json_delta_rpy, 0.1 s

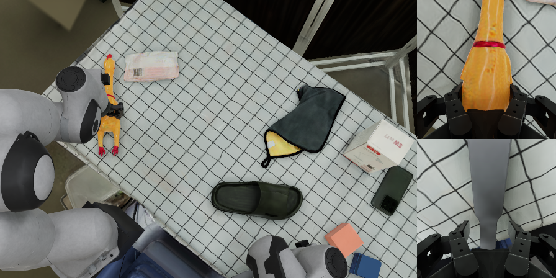R 241 -192 38, -35 20 -91, -49 -87 0, 56. L 293 460 35, 0 -1 -100, 71 -71 1, 58. Camera 243 7 1237, 16 13 -98, 64 -77 0

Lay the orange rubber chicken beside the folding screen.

{"right": {"position": {"x": -0.6, "y": 0.7, "z": -1.1}, "grip": 0.19}, "left": {"position": {"x": -0.2, "y": 0.0, "z": -1.5}, "grip": 1.00}}
